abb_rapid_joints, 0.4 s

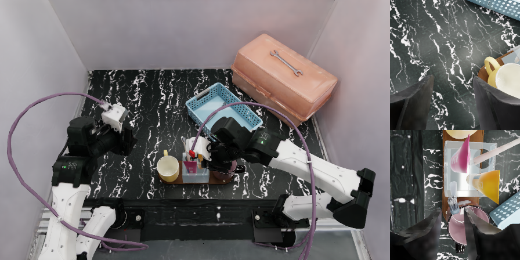R joints 58 71 69 -54 -15 -30, 136 -37 207, 8 61 -79, 99 3 11, 29. L joints -3 41 55 -47 22 13, 217 235 253, 76 -43 -49, -49 -87 1, 50. Camera -170 15 943, 51 0 -86, 0 -100 0
T_ROB_R: MoveAbsJ [58.3,70.8,69.5,-53.6,-14.7,-30.1], vmax, fine, tool0;
T_ROB_R: g_MoveTo 28.8;
T_ROB_L: MoveAbsJ [-3.4,40.6,55.5,-46.5,22.0,13.4], vmax, fine, tool0;
T_ROB_L: g_MoveTo 50.0;

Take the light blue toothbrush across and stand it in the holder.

T_ROB_R: MoveAbsJ [47.9,65.2,76.1,-64.3,-22.3,-34.8], vmax, fine, tool0;
T_ROB_R: g_MoveTo 49.5;
T_ROB_L: g_MoveTo 50.3;
